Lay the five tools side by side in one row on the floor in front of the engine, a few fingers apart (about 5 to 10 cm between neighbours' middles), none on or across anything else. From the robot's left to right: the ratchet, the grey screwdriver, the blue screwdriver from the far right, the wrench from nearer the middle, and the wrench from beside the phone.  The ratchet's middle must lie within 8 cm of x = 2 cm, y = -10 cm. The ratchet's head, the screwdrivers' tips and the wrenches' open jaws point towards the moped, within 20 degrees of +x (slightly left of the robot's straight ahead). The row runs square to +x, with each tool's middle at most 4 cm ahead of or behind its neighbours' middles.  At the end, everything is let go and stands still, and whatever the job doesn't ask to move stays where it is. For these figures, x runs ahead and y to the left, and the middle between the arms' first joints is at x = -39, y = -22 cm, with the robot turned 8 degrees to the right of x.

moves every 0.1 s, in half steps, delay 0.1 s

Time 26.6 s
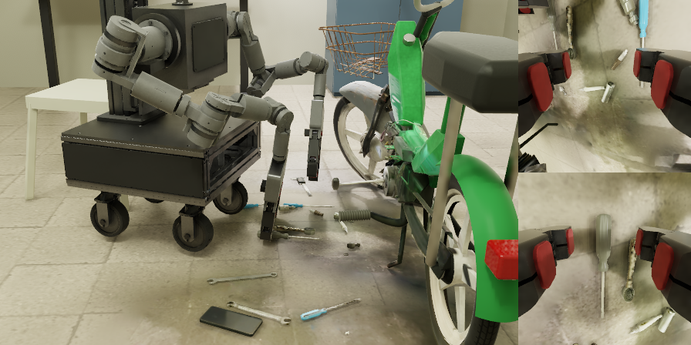C520 R507717719491595530522473594106e469591641 L552693782491589455519546587106e508611870

R483498417488534507500
R477496396486542507500
R474500382483544506500
R476500381483546506500e462526418
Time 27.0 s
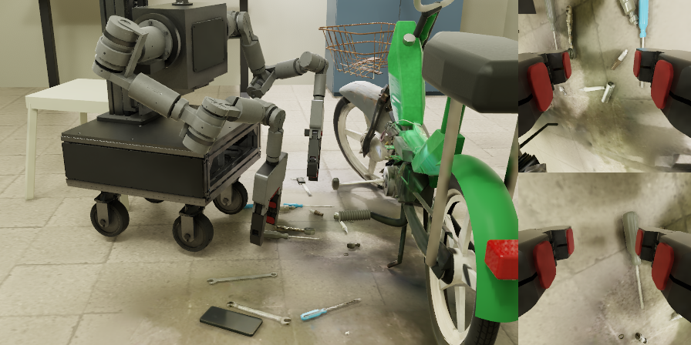C520 R502716699493597522548484586106e466592626 L552693782491589455519546587106e508611870

R474502382485548505500e452534426
R472506382485548505500
R471508383484548504500
R471510385484548502500
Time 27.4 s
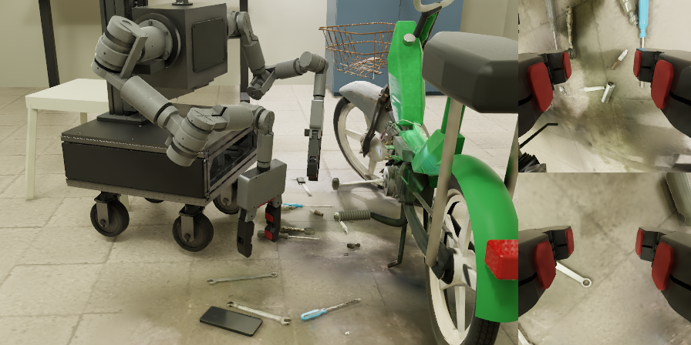C520 R497717675496599513576495565106e457596610 L552693782491589455519546587106e508611870

R471512385485548501500
R471512385487548500500e438520446
R472512393487544500500e441520453
R473512401489540500500
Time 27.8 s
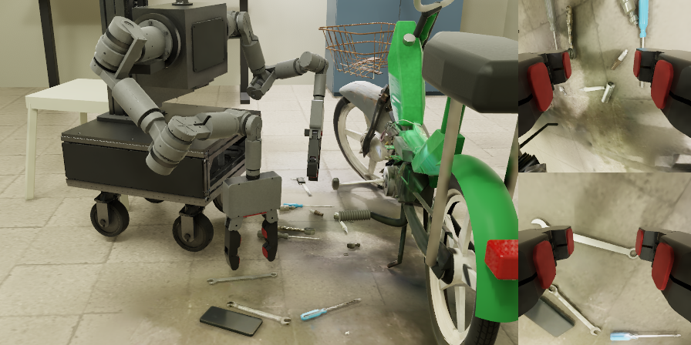C520 R491719652498600504593500536106e447598599 L552693782491589455519546587106e508611870

R480510426491532499500
R485508442493524498500
R491504469497512499500
R497502491
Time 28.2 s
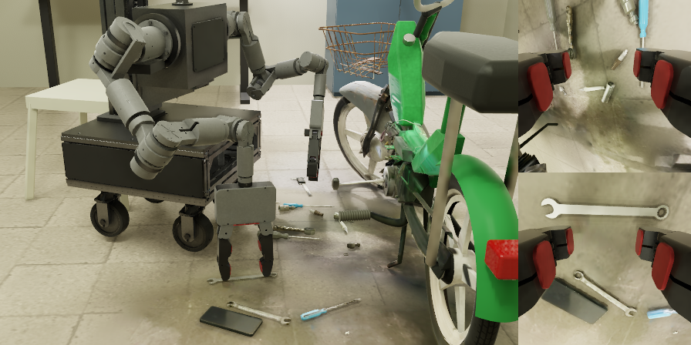C520 R488721640499600499598501519106e441600594 L552693782491589455519546587106e508611870

hold
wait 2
R503510514
R504520528
R503530525
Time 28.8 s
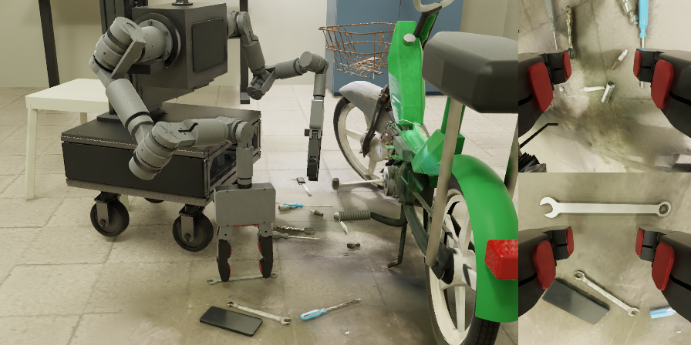C520 R488722642500600500598500519106e440601595 L552693782491589455519546587106e508611870

R500536511
R499526503
R500514500
R499506509
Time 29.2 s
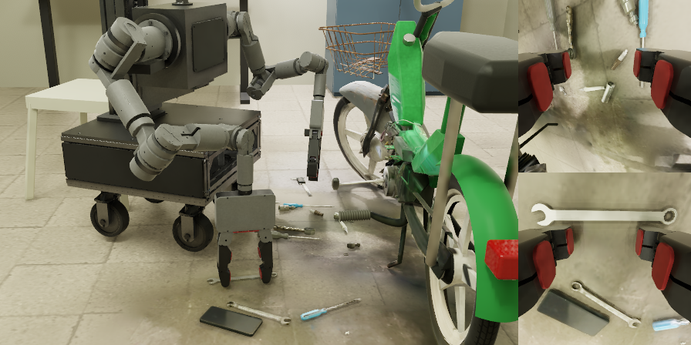C520 R488728644499600500598501519106e441603598 L552693782491589455519546587106e508611870

R497504520
R495502534500478500500
R496500542500458500500
R494500549500448500500
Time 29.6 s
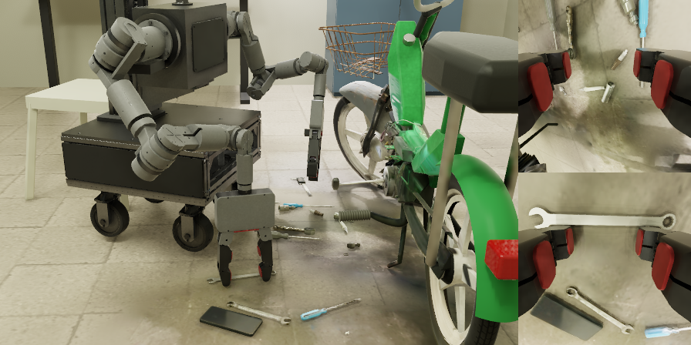C520 R488729649500600499594500533106e443603601 L552693782491589455519546587106e508611870

R491500552500444500500
R486500550500448500500
R485500541500456500500
R487500528500468500500
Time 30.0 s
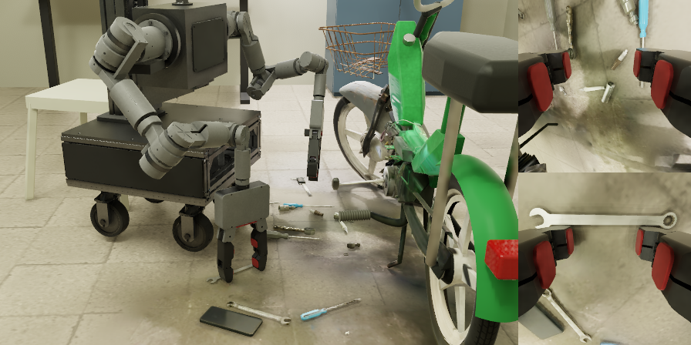C520 R485729659500600499576501565106e448603605 L552693782491589455519546587106e508611870

R489500521500476500500
R496490508500488500500
R503482497
R507472495
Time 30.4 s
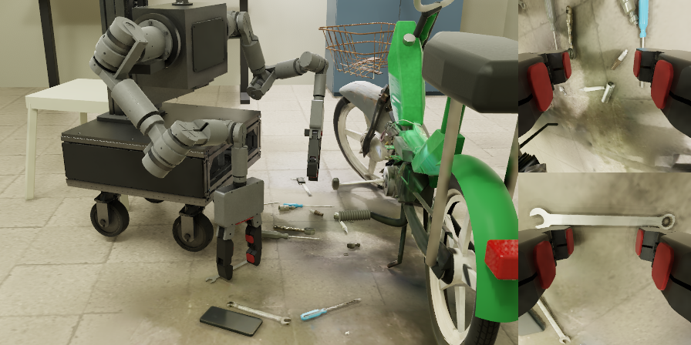C520 R484727662500600500569500573106e450602606 L552693782491589455519546587106e508611870

R506466498
R523472504
R539482509
R526492508
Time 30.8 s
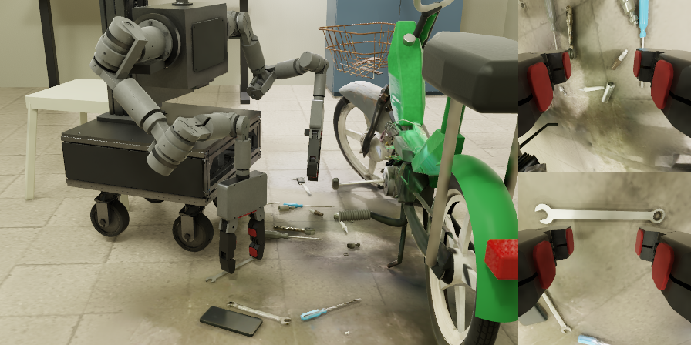C520 R489721661500600499569501573106e452599606 L552693782491589455519546587106e508611870

R510498503
hold
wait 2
R485500512503500503500
R470500524507500508500
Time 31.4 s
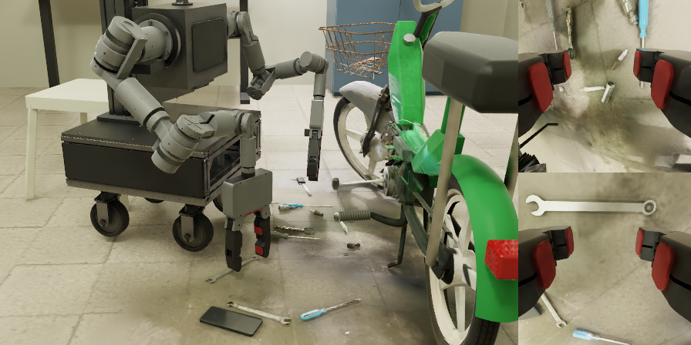C520 R490721663499600500569500572106e453599607 L552693782491589455519546587106e508611870

R453502536511500513500
R442502546514500516500
R442508546516500515500
R449512542514500514500
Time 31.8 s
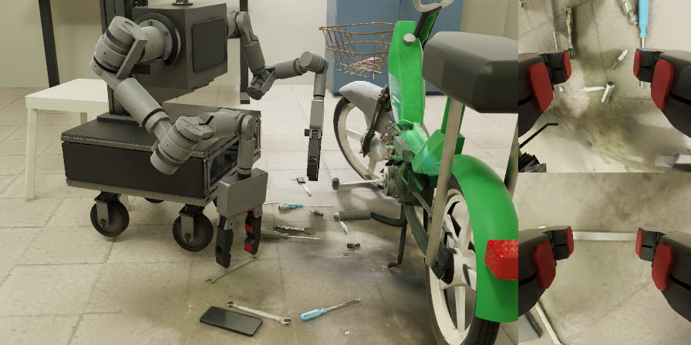C520 R479722671489599510568500573106e452600607 L552693782491589455519546587106e508611870

R466524525507500508500
R485532512503500503500
R495524504
R498512501
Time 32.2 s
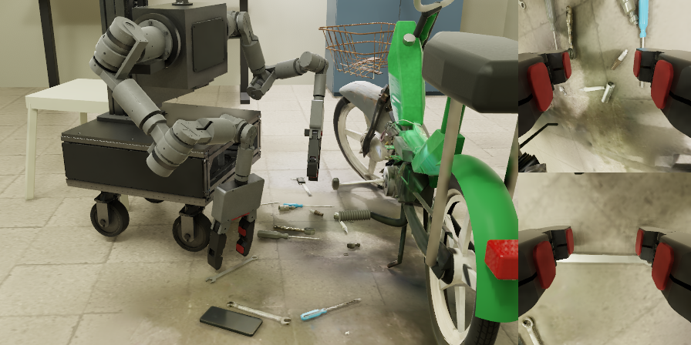C520 R474727674485598513569501572106e450602607 L552693782491589455519546587106e508611870

R507506495
R513502489
R518500481499480498500
R520500474496462495500
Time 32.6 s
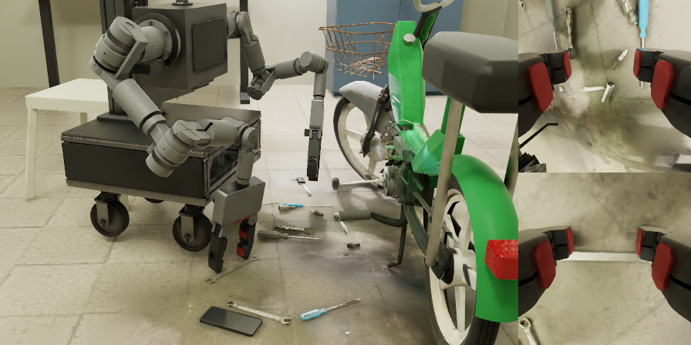C520 R476728672484598513565500576106e451602608 L552693782491589455519546587106e508611870

R526500472495452493500
R530502472495448493500
R535502474497446491500
R539500478497444491500e512496515
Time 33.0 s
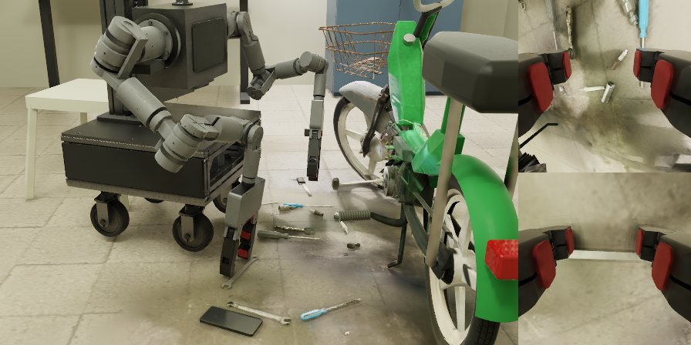C520 R481728667487599504532500595106e456599611 L552693782491589455519546587106e508611870

R541498479498444494500e513496519
R541498485499446496500
R541498489499448498500
R542500493500450500500
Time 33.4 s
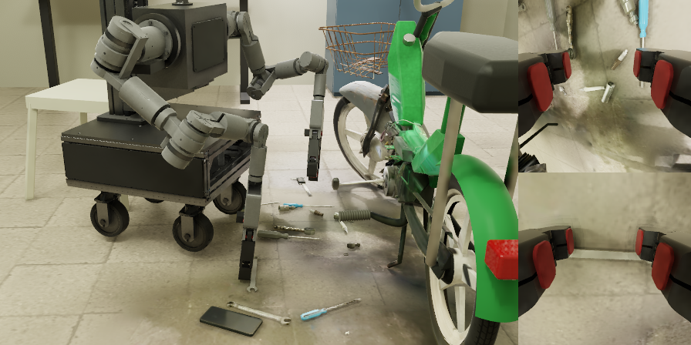C520 R490728662489599498492501600106e460597616 L552693782491589455519546587106e508611870

R542500500502450499500
R541498502502450499500e513500536
R541498507500450500500e511504543
R541500508500450500500
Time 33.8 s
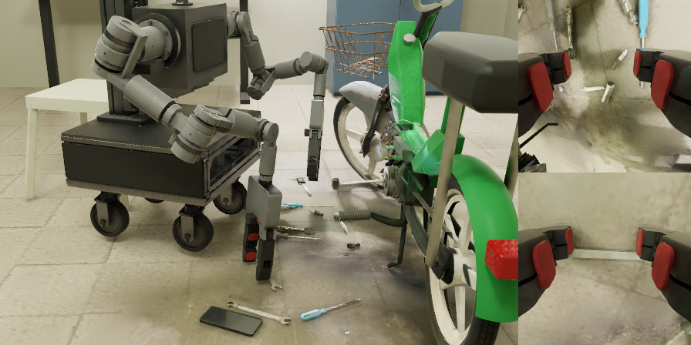C520 R500728662491599495456500590106e464594623 L552693782491589455519546587106e508611870

R539500514500450500500
R538498518500452500500
R538498522500450500500
R535500526500450500500e505502549
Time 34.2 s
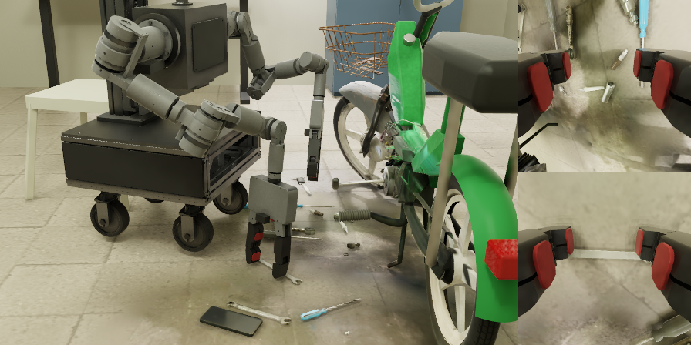C520 R507728665493599492427500568106e467593632 L552693782491589455519546587106e508611870

R534500528500448500500e502504548
R531500532500448500500
R527500533502454499500
R522500530502460499500
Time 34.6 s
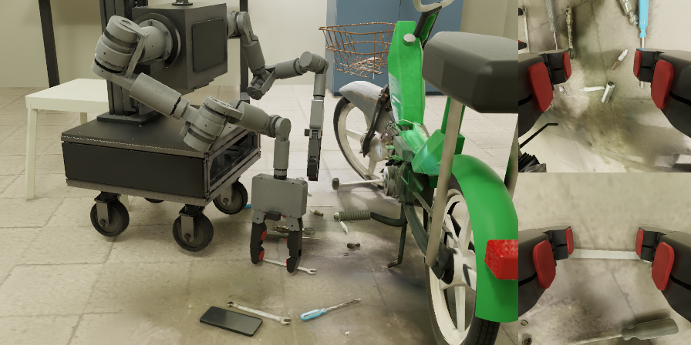C520 R514728671496599490407500537106e468593642 L552693782491589455519546587106e508611870

R514502522500470500500
R509502518500478500500
R503492508500488500500
R497482497
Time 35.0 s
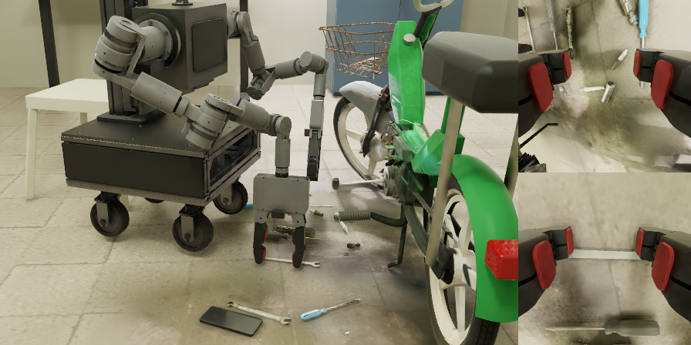C520 R516728675498599490402500521106e469592645 L552693782491589455519546587106e508611870

R499470496
R501460496e502498476
R501462497e500502481
R501468497
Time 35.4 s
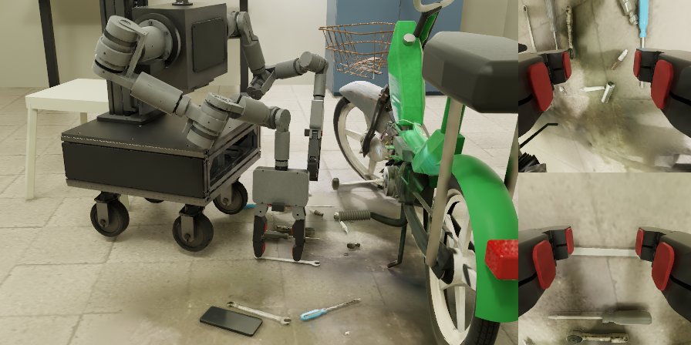C520 R517720674498599490402500521106e470591642 L552693782491589455519546587106e508611870

R501484497
R502494499
hold
hold
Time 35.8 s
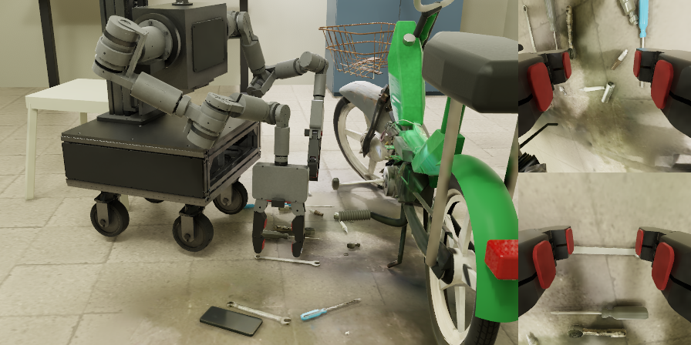C520 R516718674498599490402500521106e469590637 L552693782491589455519546587106e508611870

hold
R510496475501508497500
R518490449504518494500
R530486413507528489500
R539484390509536488500
R542486376509540488500e458516400
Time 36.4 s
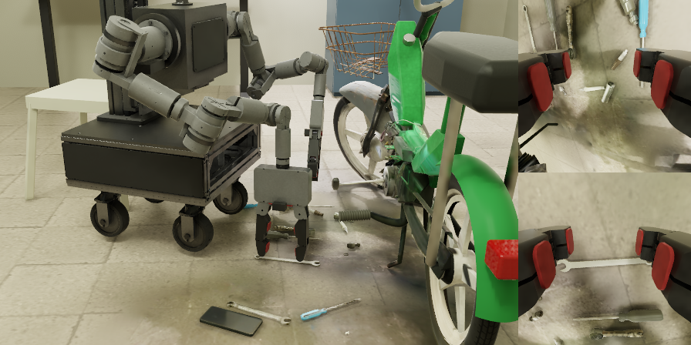C520 R521716659502600495408504539106e466591623 L552693782491589455519546587106e508611870

R542488376510540488500e451520411
R541494377511540490500
R542496374512542491500
R542500376514542491500
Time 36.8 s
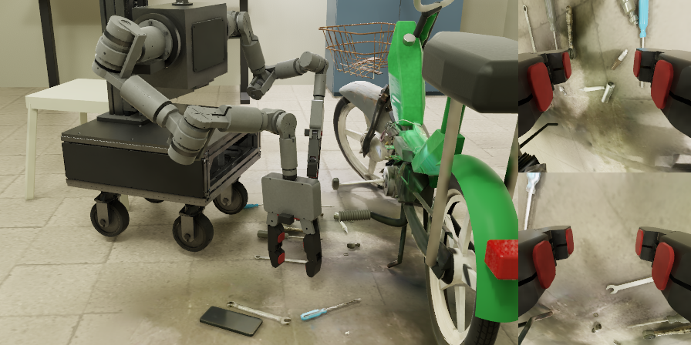C520 R530714633510600500424507565106e458592606 L552693782491589455519546587106e508611870

R543504378516540490500
R538508388514536493500
R535510398513534495500e494502494
R528510424511526496500e502504506
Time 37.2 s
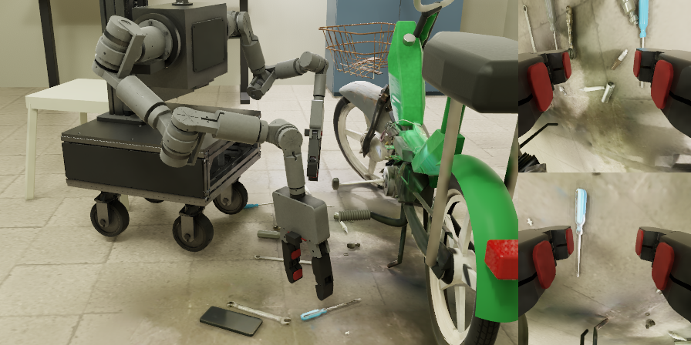C520 R538716608516599507445503583106e453591599 L552693782491589455519546587106e508611870

R523508445509520497500
R511504473506510498500
R502500495
hold
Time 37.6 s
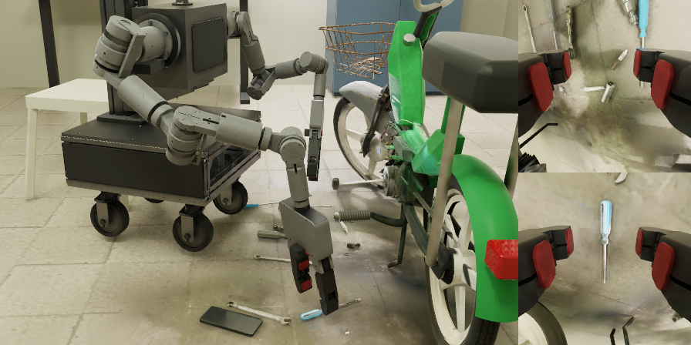C520 R541717601518598509452501588106e455591600 L552693782491589455519546587106e508611870

hold
hold
hold
R492510495
R484520491
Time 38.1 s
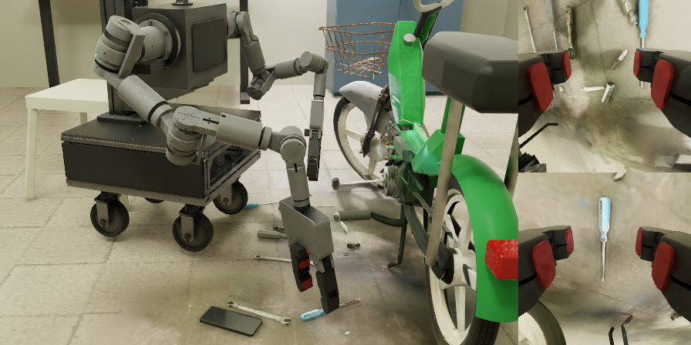C520 R541717601519598510452501588106e454592600 L552693782491589455519546587106e508611870

R476534487
R474542488
R485540493
R493534498
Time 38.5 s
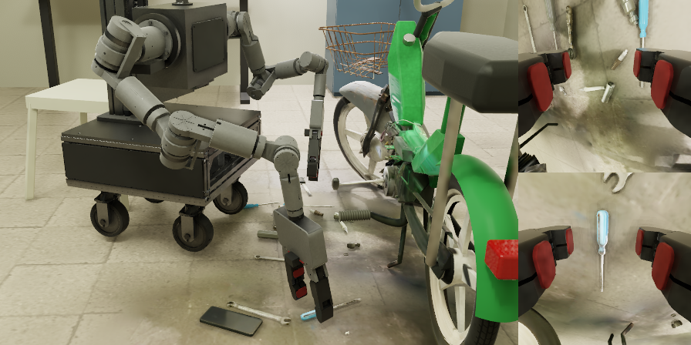C520 R536725598518598509453500588106e452595600 L552693782491589455519546587106e508611870

R499520503
R501510504
R500504500
hold
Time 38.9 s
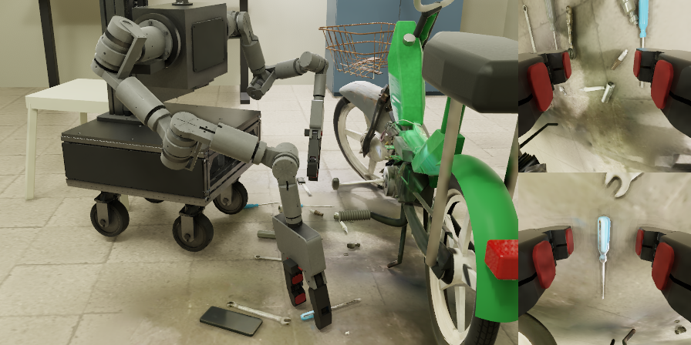C520 R536727598518598509452500588106e452596602 L552693782491589455519546587106e508611870

hold
hold
R500508500498500501460
R500512500498502501460
R501512502500500500460
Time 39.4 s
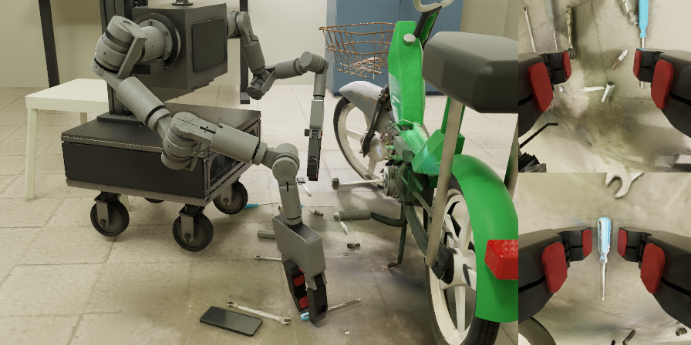C520 R536728599518598509453501588070e452596602 L552693782491589455519546587106e508611870

R500512500500500500460
R501508502500500500489
R501504502500500500481
R500500500
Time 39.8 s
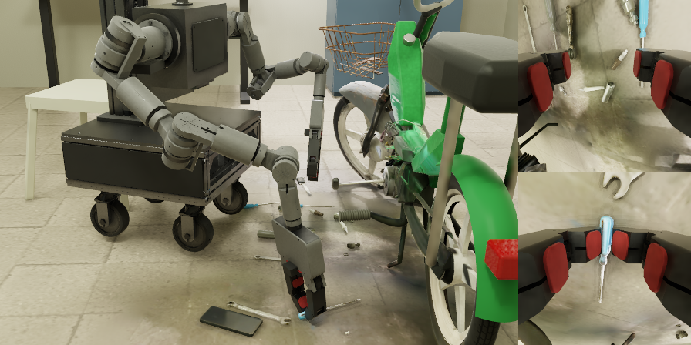C520 R535730597518598508453501588003e453596603 L552693782491589455519546587106e508611870

R500500500
hold
hold
hold
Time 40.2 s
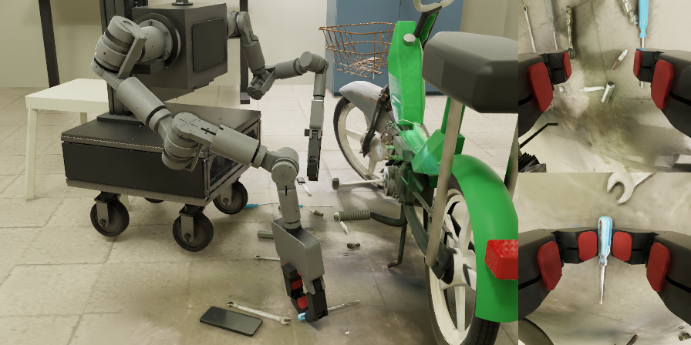C520 R535730597518598508453501588003e453597604 L552693782491589455519546587106e508611870

R503498503
R505498507
R504484505
R501472502
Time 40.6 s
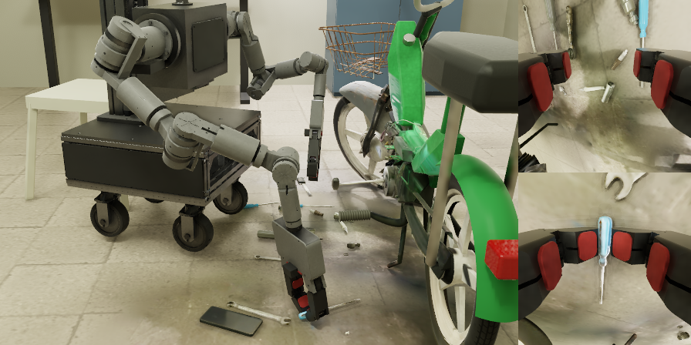C520 R536729599518598509452501588003e453596603 L552693782491589455519546587106e508611870

R499458498
R499450496
R501468496
R499492496
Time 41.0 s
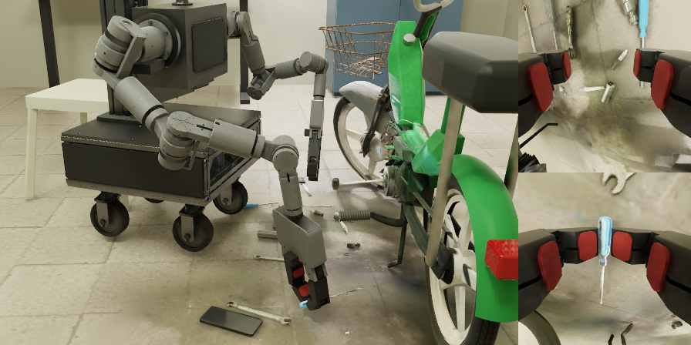C520 R537721599519598509452501588003e450594598 L552693782491589455519546587106e508611870

hold
hold
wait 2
R494498519501504502498
R489494540503508501498
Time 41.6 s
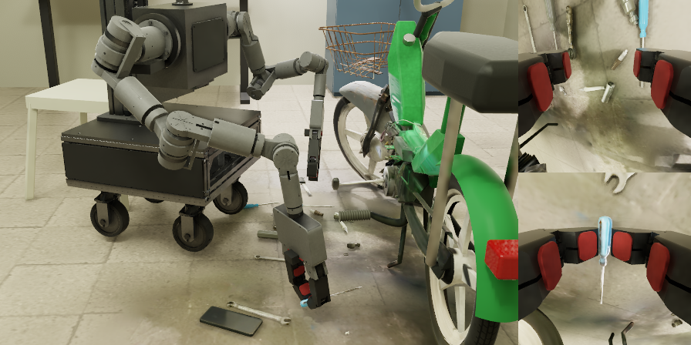C520 R537720599518598508454501589003e449595597 L552693782491589455519546587106e508611870

R480492569503512503498
R472490589504516505498
R470490598504516505498
R469490603504518505498
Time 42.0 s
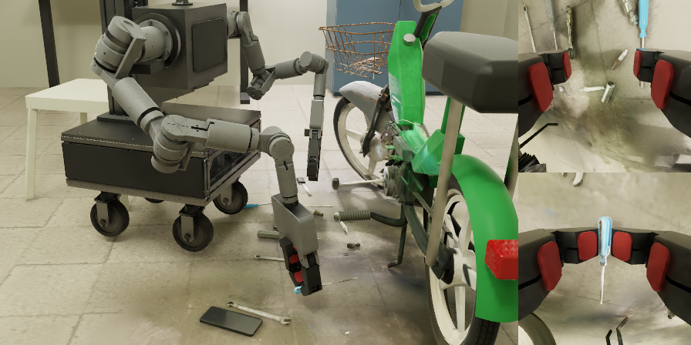C520 R532718618517598510464496593003e447597597 L552693782491589455519546587106e508611870

R467488603502518506498
R468488607504518505498
R468492607504518505498
R468494607504518505498
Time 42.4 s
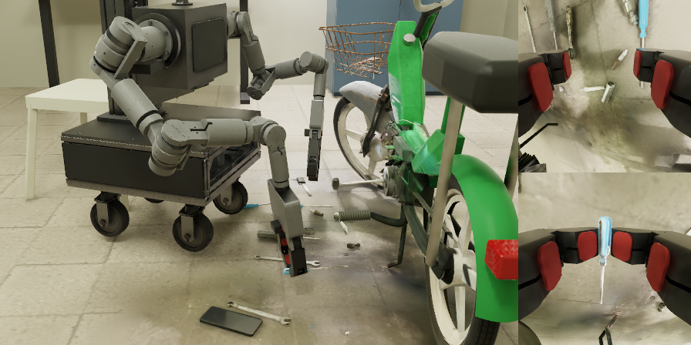C520 R525716640514598511478493597003e447601602 L552693782491589455519546587106e508611870

R469494609502518506498
R469496609502518506498
R470500611504518505498
R469502609504518505498
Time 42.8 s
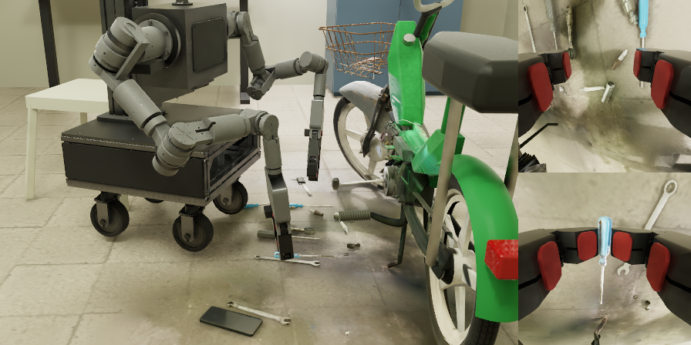C520 R519716662512599511492490599003e449605612 L552693782491589455519546587106e508611870

R469502609504518505498
R470502611504518505498
R468508612502518506498
R468512612502518506498
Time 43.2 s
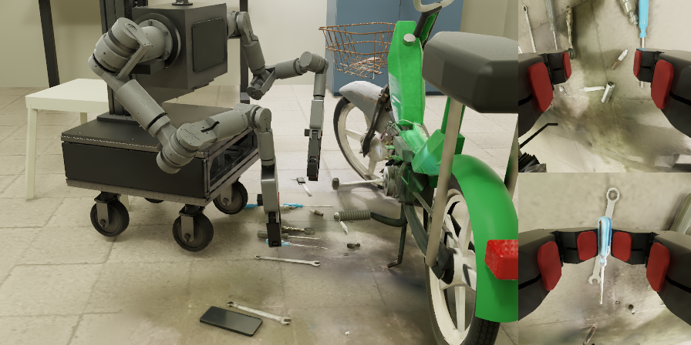C520 R512717685510599512506487599003e452609625 L552693782491589455519546587106e508611870

R472524599502518506498
R474534588504516505498e509502561
R486546550501508504498e504500535
R497554516
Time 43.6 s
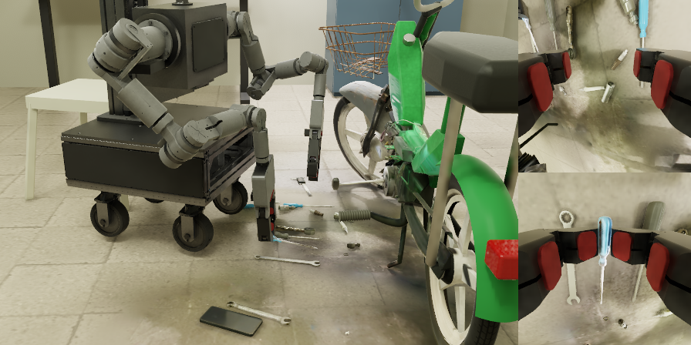C520 R507724702507599512517487598003e453611637 L552693782491589455519546587106e508611870

R501540502
R500522500
R499510503
hold
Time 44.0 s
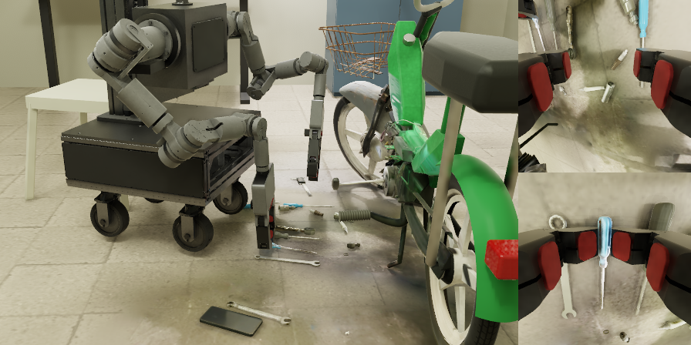C520 R507730701507599512518487598003e453611640 L552693782491589455519546587106e508611870

Re503496490
Re503496490
hold
R499488498500500500540
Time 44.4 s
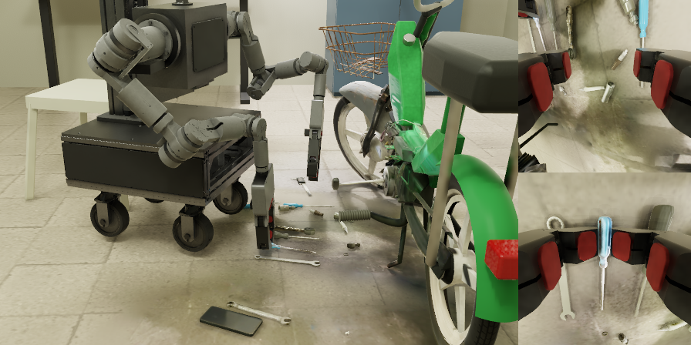C520 R507730702507599512517487598003e453611639 L552693782491589455519546587106e508611870

R499476496500500500540
R499466492500500500540
R498462488500500500540
R498464488500500500540
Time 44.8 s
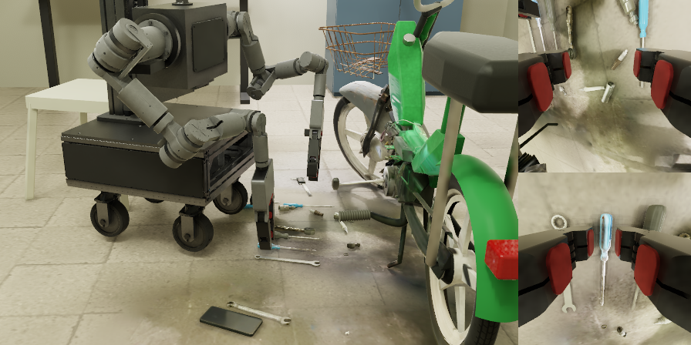C520 R507723701507599512517487598079e454610637 L552693782491589455519546587106e508611870

R498468490500500500528e512486474
R500482494500500500513e510488481
R499496496
hold
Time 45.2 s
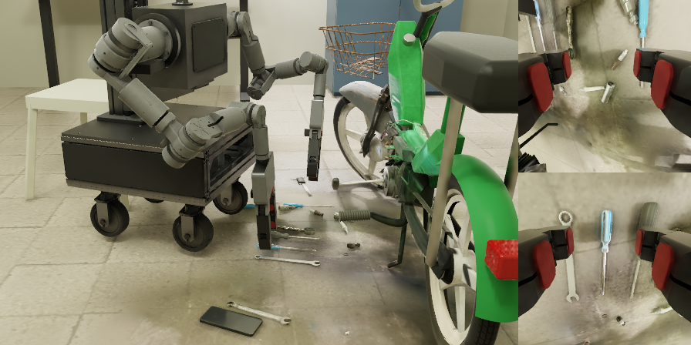C520 R508719700508599513517486598106e455608634 L552693782491589455519546587106e508611870

hold
hold
hold
hold
hold
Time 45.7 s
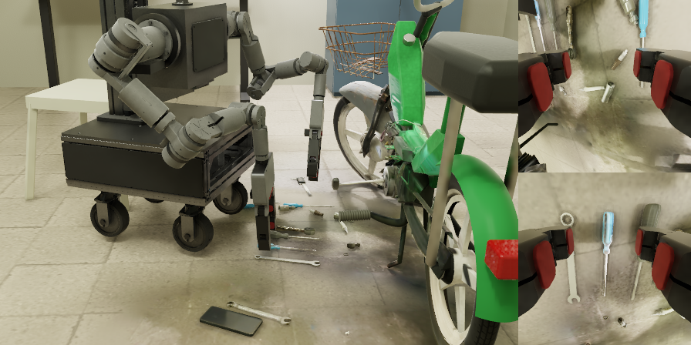C520 R507719699507599512517487598106e455608633 L552693782491589455519546587106e508611870

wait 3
R499498475497490499500
R499494449497480497500
R496494412493466498500
R494494389491456499500
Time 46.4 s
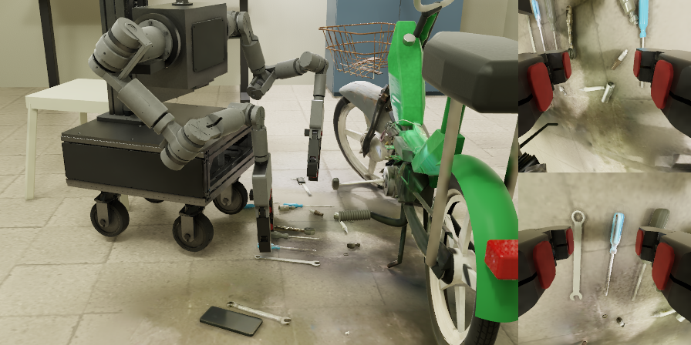C520 R506718690507599511502489599106e454607625 L552693782491589455519546587106e508611870

R494494379493452498500
R495496374493452498500
R494498372491452499500
R493500375491452499500
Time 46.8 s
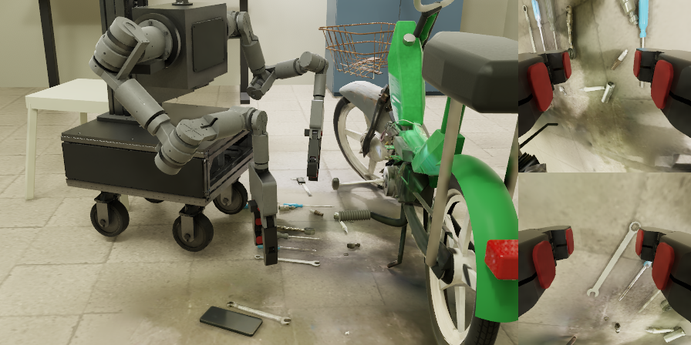C520 R505717664504600507467495594106e451602609 L552693782491589455519546587106e508611870

R494504377494450500500
R495506374494450500500
R496506376494452500500
R493510375494452502500
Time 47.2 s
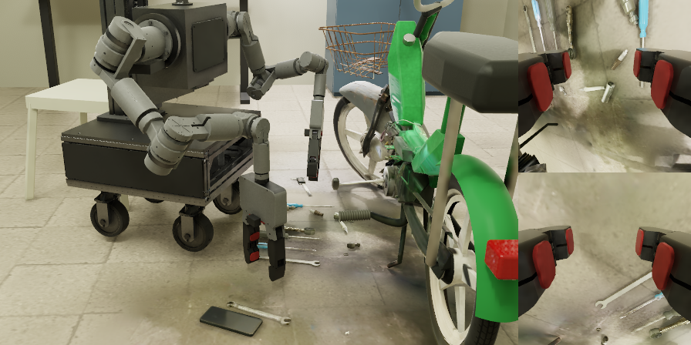C520 R504718639502600503434499575106e446596596 L552693782491589455519546587106e508611870

R493510388494454502500
R495510398494460502500
R497510420496468501500
R498508437498476501500
